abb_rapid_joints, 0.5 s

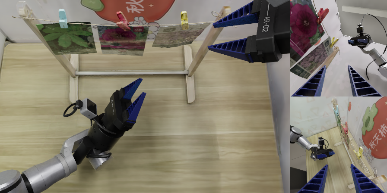R joints -72 -84 26 -79 -133 90 -127, 414 -212 511, 19 79 -58, 92 -35 -16, 49. L joints -36 19 -70 -65 45 -75 58, 378 -70 313, 48 -52 71, -86 -11 50, 48. Camera 215 -70 954, 21 -2 -98, -7 -100 0
T_ROB_R: MoveAbsJ [-72.1,-83.7,26.0,-78.8,-133.2,89.6,-126.8], vmax, fine, tool0;
T_ROB_R: g_MoveTo 48.9;
T_ROB_L: MoveAbsJ [-36.0,18.9,-69.5,-64.9,44.7,-74.6,57.9], vmax, fine, tool0;
T_ROB_L: g_MoveTo 48.2;

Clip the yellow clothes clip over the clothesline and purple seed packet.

T_ROB_R: MoveAbsJ [-70.4,-85.4,25.1,-81.2,-134.4,88.8,-126.5], vmax, fine, tool0;
T_ROB_R: g_MoveTo 49.7;
T_ROB_L: MoveAbsJ [-34.0,19.4,-67.7,-66.3,42.0,-73.8,57.4], vmax, fine, tool0;
T_ROB_L: g_MoveTo 50.5;
